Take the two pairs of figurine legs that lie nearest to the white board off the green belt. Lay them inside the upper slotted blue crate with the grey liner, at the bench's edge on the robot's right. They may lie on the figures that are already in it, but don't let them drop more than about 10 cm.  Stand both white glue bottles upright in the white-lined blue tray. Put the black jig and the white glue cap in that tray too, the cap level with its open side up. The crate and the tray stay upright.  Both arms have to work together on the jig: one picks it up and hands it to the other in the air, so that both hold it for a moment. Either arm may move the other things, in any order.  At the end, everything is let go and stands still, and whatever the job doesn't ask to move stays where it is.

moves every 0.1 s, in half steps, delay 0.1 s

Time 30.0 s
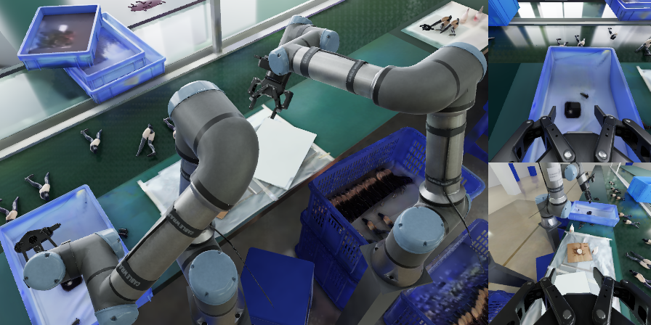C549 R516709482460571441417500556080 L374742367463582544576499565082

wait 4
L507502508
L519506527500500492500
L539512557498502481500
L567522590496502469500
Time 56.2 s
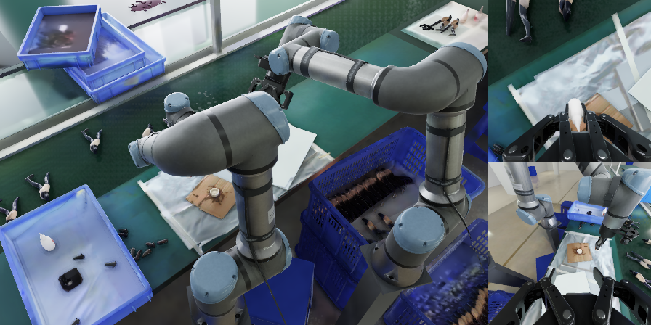C549 R516709482460571441417500556080 L451759464500600500597500525029

L287454444500424500490
L253444412500410500490
L317458428500434500490
L280446390500418500490
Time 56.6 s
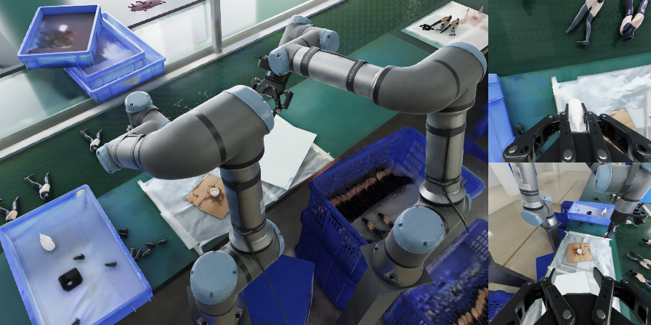C549 R516709482460571441417500556080 L423753458500600500583500556029

L252436349500404500490
L297446369500420500490
L282438335500408500490
L345454373500434500490
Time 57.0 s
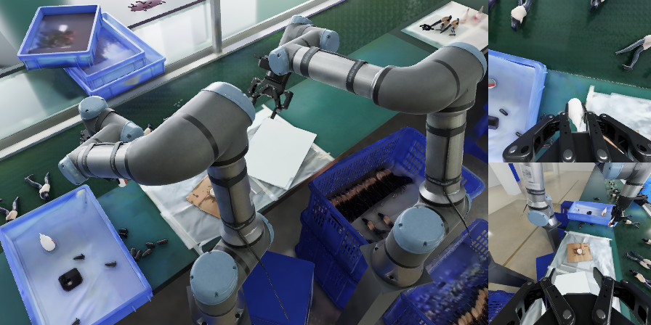C549 R516709482460571441417500556080 L394746442500600500555500584029

L337448345500426500490
L342446329500424500490
L352446323500424500490
L381454348500438500490
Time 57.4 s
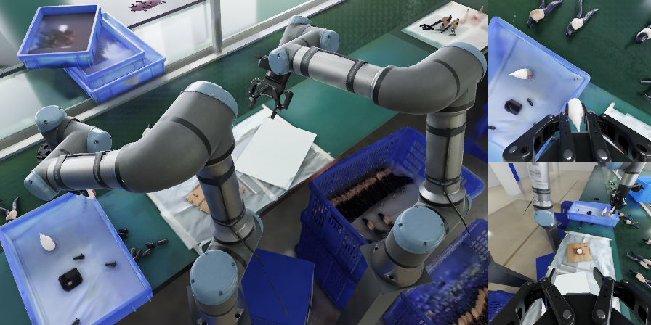C549 R516709482460571441417500556080 L376741426500600500531500595029

L421468391500456500490
L455480433500474500490
L477488464500486500490
L489494483500494500490
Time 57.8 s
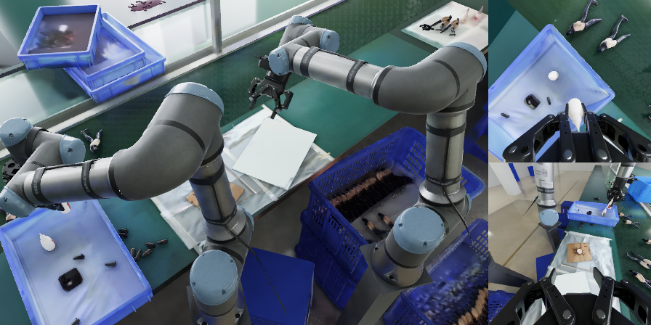C549 R516709482460571441417500556080 L365736411500600500510500599029

L494496491
L497498495
hold
hold
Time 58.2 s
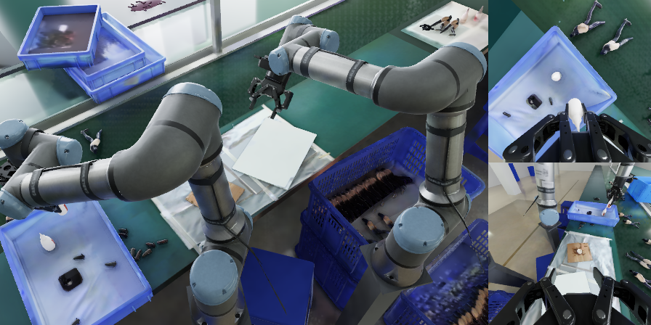C549 R516709482460571441417500556080 L364736410500600500508500600029

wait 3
L502512502
L502524502
L502536500
L502546500
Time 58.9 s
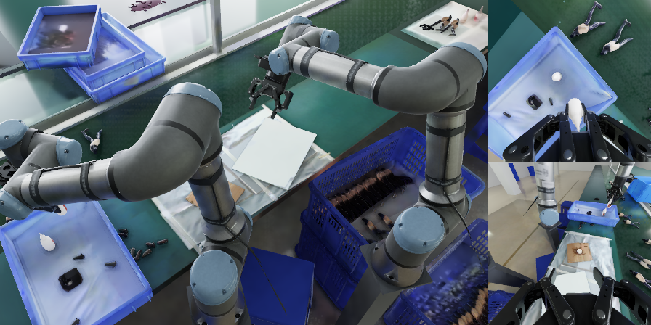C549 R516709482460571441417500556080 L364736409499600500508500600029

L502552500
L502554500
L502554500
L502548500
